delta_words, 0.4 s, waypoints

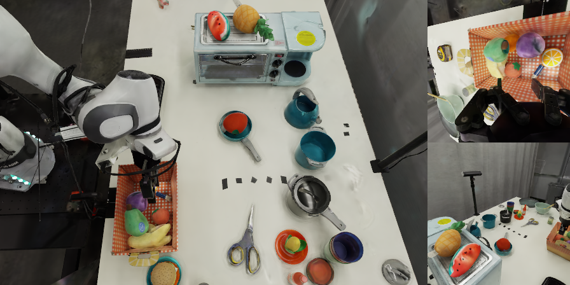R -166 781 242, 0 88 -48, -3 48 88, 61. Camera 919, 0 89 45, 100 0 0

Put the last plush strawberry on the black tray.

R right 8 down 100 near 43 tipaway 1 tipright 1 open 1
